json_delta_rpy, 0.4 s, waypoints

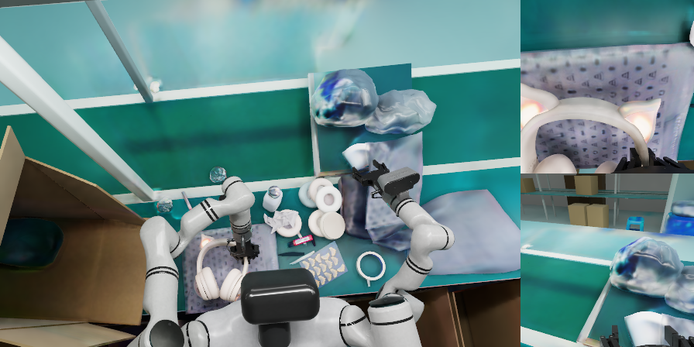R 421 -330 218, 78 21 -59, 25 -97 0, 64. L 196 60 94, -42 0 -91, -2 -100 1, 14. Camera 59 18 1272, 33 -2 -94, -9 -100 -1

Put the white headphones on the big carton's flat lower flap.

{"left": {"position": {"x": -30.4, "y": 161.3, "z": -1.1}, "rotation": {"roll": 0.4, "pitch": -0.1, "yaw": -25.7}, "grip": 0.00}}
